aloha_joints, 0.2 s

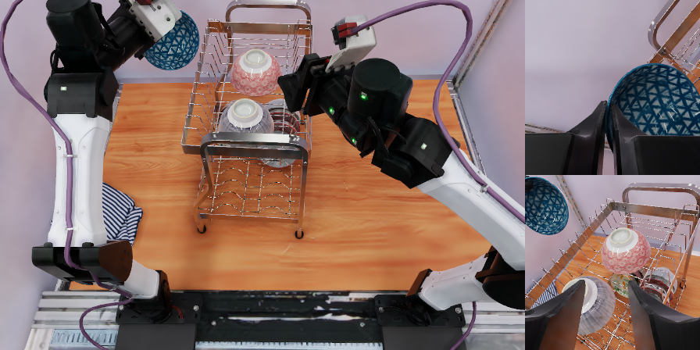R joints 54 79 99 -22 24 15, 294 -7 479, 87 49 -6, 47 -85 -25, 42. L joints 0 84 111 -32 28 50, 422 250 513, 88 -47 -8, -37 -57 -74, 6. Camera -189 30 962, 51 3 -86, 1 -100 -3
[-0.003, 1.465, 1.939, -0.551, 0.485, 0.877, 0.07, 0.941, 1.379, 1.720, -0.390, 0.422, 0.265, 0.48]

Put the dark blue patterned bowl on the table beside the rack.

[-0.101, 1.509, 2.094, -0.659, 0.393, 0.728, 0.00, 0.975, 1.353, 1.672, -0.343, 0.590, 0.334, 0.49]
